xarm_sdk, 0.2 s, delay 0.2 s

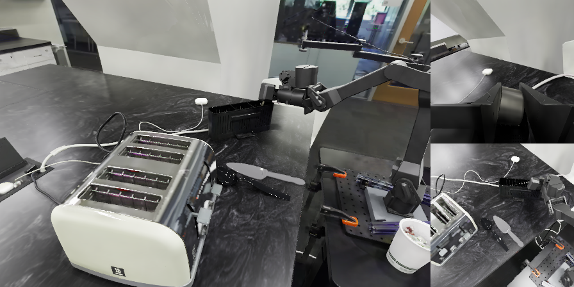R 457 -254 145, 76 -61 -21, -65 -72 -26, 23. Camera 361 618 468, 27 -79 -55, -94 -34 3
arm.set_servo_cartesian([456.9, -253.7, 144.6, -128.9, -70.6, -91.3])
arm.set_gripper_position(232)

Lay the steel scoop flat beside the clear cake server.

arm.set_servo_cartesian([455.4, -246.3, 236.8, -139.8, -69.4, -80.6])
arm.set_gripper_position(185)
